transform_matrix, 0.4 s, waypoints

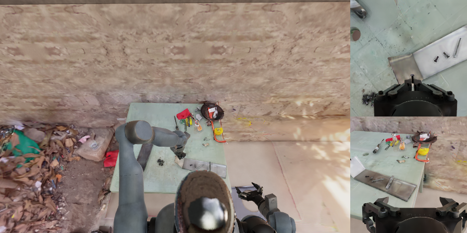R 292 -326 176, 77 23 -59, 25 -97 -4, 103. L 498 43 93, 8 -4 -100, -63 -78 -2, 6. Camera -84 56 1256, 64 1 -77, 1 -100 -1
right matrix: 0.580 0.252 0.774 0.292 0.117 -0.967 0.227 -0.326 0.806 -0.041 -0.590 0.176; gripper: 0.103
left matrix: 0.775 -0.627 0.081 0.498 -0.626 -0.778 -0.039 0.043 0.087 -0.021 -0.996 0.093; gripper: 0.006

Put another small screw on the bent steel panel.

left matrix: 0.871 -0.481 0.100 0.497 -0.479 -0.876 -0.044 0.002 0.109 -0.009 -0.994 0.047; gripper: 0.000
